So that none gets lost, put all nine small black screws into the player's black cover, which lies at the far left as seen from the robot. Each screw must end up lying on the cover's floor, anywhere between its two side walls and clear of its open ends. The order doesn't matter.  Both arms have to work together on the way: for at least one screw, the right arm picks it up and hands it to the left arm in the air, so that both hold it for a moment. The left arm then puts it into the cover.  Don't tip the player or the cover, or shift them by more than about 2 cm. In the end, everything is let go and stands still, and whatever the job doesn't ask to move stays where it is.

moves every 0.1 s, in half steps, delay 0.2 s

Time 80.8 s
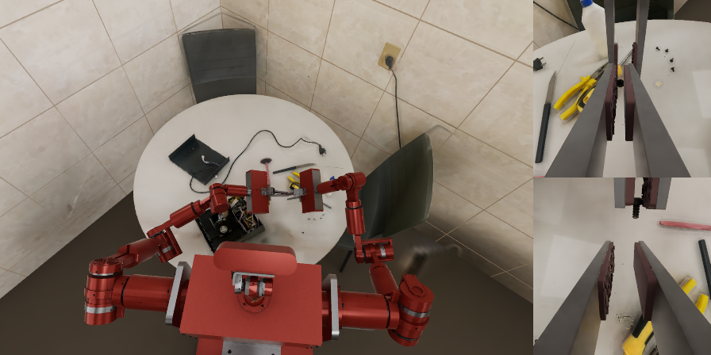C560 R531784397448582524494469595014e593761329 L527768397585548521506530405005e410760346

hold
hold
hold
hold
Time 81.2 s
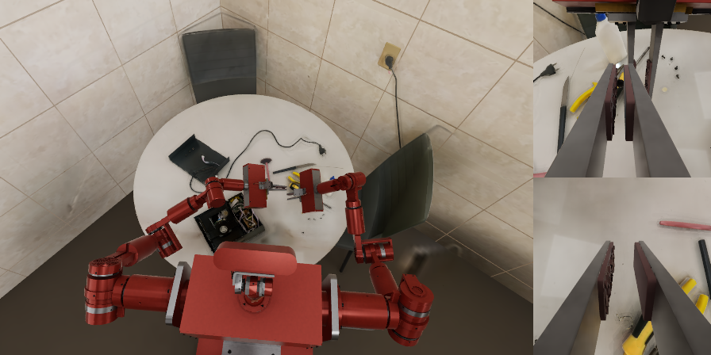C560 R531784397448582524494469595014e593761329 L526766397585548521506530405005e409758348

L491500520499494498497e500504497
L464502576496476495497e495506494
L423508643491454492497e492510491
L374518690487434490497e491512486
L325534709484422487497e489516483
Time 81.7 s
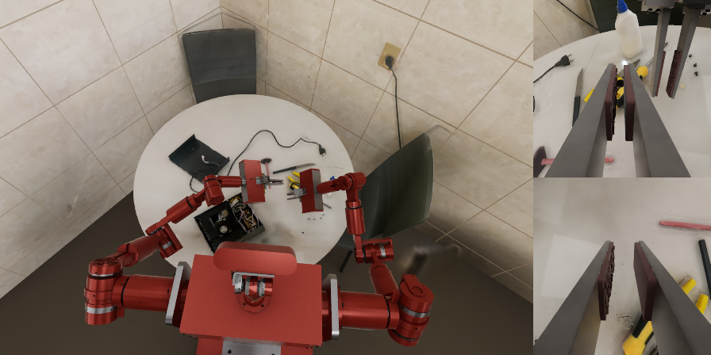C560 R531784397448582524494469595014e593761329 L518766414582547534524527407005e409759346

L280552702484416487497e489518480
L249570673483416488497e490518478
L242580630483422488497e492516478
L251588587483428488497e492516478
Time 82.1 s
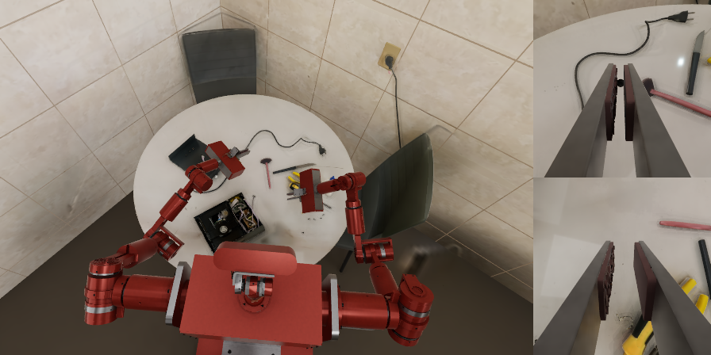C560 R531784397448582524494469595014e593761329 L473776456553547571576511436005e406762342

L283584547485440491497e494514479
L336568520491456495497e496510485
L404542506495474497497e497506490
L464518501497490500497e499502496
